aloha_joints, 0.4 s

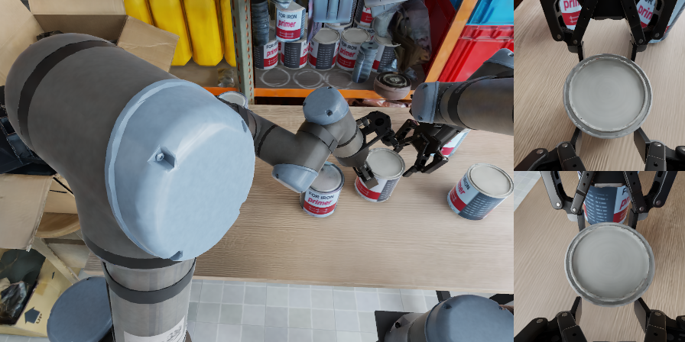R joints -90 -100 -120 -62 118 -113, 424 -313 86, -17 46 -87, 94 34 0, 66. L joints -124 -111 -116 -18 73 32, 392 -221 87, 17 -47 -87, -94 -34 0, 66. Camera -109 4 754, 60 6 -80, 6 -100 -3
[-2.165, -1.940, -2.025, -0.318, 1.276, 0.556, 0.75, -1.577, -1.739, -2.094, -1.077, 2.051, -1.979, 0.75]

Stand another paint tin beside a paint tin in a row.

[-2.165, -1.922, -2.013, -0.333, 1.266, 0.560, 0.75, -1.570, -1.720, -2.083, -1.114, 2.064, -1.978, 0.75]
